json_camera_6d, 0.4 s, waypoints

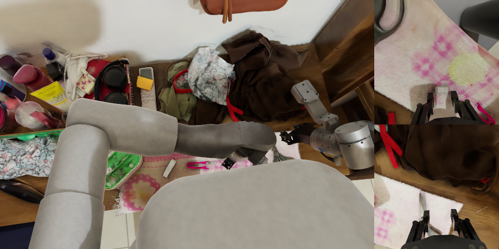R 288 18 827, -16 -9 98, 90 -42 11, 36. L 131 100 873, 1 25 97, -65 74 -18, 31. Camera 896, 0 -24 -97
{"right": {"position": [0.288, 0.018, 0.827], "rotation": [-0.405, -0.903, -0.143, 0.901, -0.421, 0.108], "gripper": 0.036}, "left": {"position": [0.131, 0.100, 0.873], "rotation": [0.762, 0.626, -0.164, -0.647, 0.739, -0.185], "gripper": 0.031}}

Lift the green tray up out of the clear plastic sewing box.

{"right": {"position": [0.288, 0.018, 0.827], "rotation": [-0.404, -0.903, -0.143, 0.901, -0.420, 0.107], "gripper": 0.036}, "left": {"position": [0.016, 0.084, 0.764], "rotation": [0.763, 0.624, -0.168, -0.646, 0.740, -0.185], "gripper": 0.030}}
